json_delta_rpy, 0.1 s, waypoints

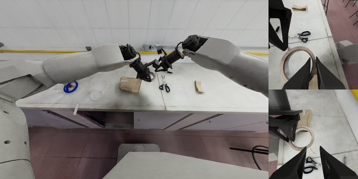R 590 -92 172, 12 64 -76, 98 -17 0, 39. L 513 -40 139, -11 -63 -77, -98 17 -1, 15. Base. Head 0 52. Camera 159 60 497, 60 0 -80, 0 -100 0

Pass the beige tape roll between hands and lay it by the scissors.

{"right": {"position": {"x": 7.3, "y": 13.8, "z": -3.2}, "rotation": {"roll": -0.1, "pitch": 0.5, "yaw": 0.6}, "grip": 0.44}, "left": {"position": {"x": -0.2, "y": 1.0, "z": -1.2}, "grip": 0.11}, "base": {"forward": -0.2, "left": 0.0, "turn_left": 0.0}}
